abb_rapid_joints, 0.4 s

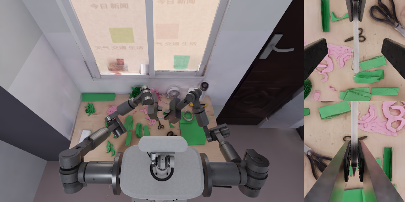R joints 147 -92 -112 -80 47 115 -43, 453 -50 134, 2 44 -90, 100 -5 -1, 8. L joints -136 -105 147 -92 -42 110 16, 459 11 172, -1 -25 -97, -100 7 -1, 80. Camera -137 15 1276, 55 3 -84, 2 -100 -3
T_ROB_R: MoveAbsJ [146.7,-92.4,-111.7,-79.7,47.4,115.4,-43.1], vmax, fine, tool0;
T_ROB_R: g_MoveTo 8.3;
T_ROB_L: MoveAbsJ [-136.4,-104.6,146.6,-91.6,-42.3,110.3,16.2], vmax, fine, tool0;
T_ROB_L: g_MoveTo 79.9;

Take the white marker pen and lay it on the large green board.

T_ROB_R: MoveAbsJ [145.8,-90.5,-111.1,-79.8,48.5,115.7,-46.4], vmax, fine, tool0;
T_ROB_R: g_MoveTo 0.0;
T_ROB_L: MoveAbsJ [-136.4,-104.6,146.6,-91.6,-42.3,110.4,16.1], vmax, fine, tool0;
T_ROB_L: g_MoveTo 79.6;
